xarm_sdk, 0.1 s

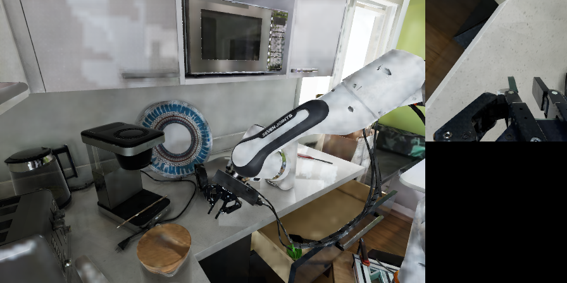R 571 3 76, 38 25 -89, 91 7 41, 25. Camera 324 535 568, 40 -84 -36, -90 -43 0
arm.set_servo_cartesian([571.3, 3.2, 75.7, 155.4, -11.6, 99.9])
arm.set_gripper_position(247)

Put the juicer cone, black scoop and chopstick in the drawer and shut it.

arm.set_servo_cartesian([621.7, 32.6, 70.0, 153.4, -15.4, 96.4])
arm.set_gripper_position(252)
